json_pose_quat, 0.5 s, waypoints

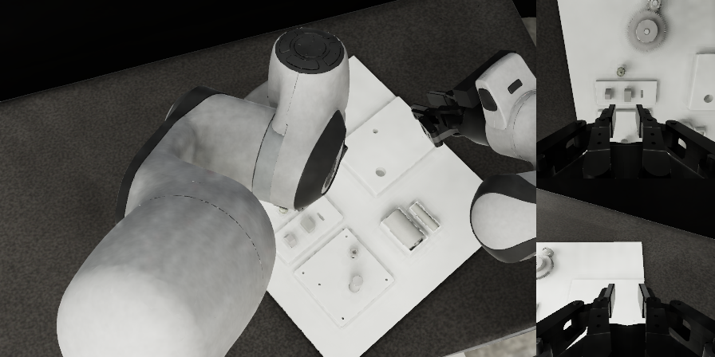R 530 -327 137, 63 28 -72, 39 -92 -1, 27. L 456 -106 129, -12 0 -99, 37 -93 -5, 24. Camera 163 41 1033, 34 -11 -93, -30 -95 0
{"right": {"position": [0.530, -0.327, 0.137], "rotation": [0.081, -0.910, -0.183, -0.363], "gripper": 0.027}, "left": {"position": [0.456, -0.106, 0.129], "rotation": [0.012, -0.980, -0.189, 0.057], "gripper": 0.024}}

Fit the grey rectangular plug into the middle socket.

{"left": {"position": [0.455, -0.107, 0.137], "rotation": [-0.003, -0.979, -0.193, 0.062], "gripper": 0.025}}
